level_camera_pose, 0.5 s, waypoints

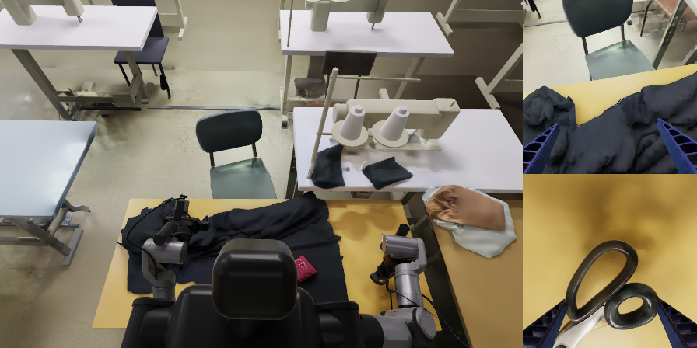R 519 1239 335, 16 98 -15, -89 8 -45, 91. L -259 1054 522, 11 61 78, 99 0 -14, 103. Camera 1297, 1 83 56, 100 -1 0
R630810334516598485411508455091 L435763380511561578599500486103

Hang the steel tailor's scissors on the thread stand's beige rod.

R633787340535594505433529432050
